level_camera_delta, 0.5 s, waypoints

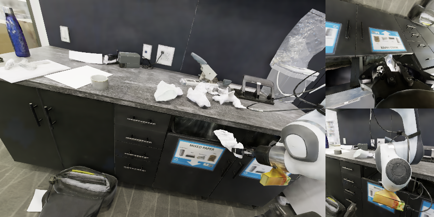R 447 465 456, -26 67 70, -96 -18 -19, 27. Camera 365, 10 53 84, 98 -18 0

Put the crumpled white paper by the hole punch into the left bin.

R499535643524518500473
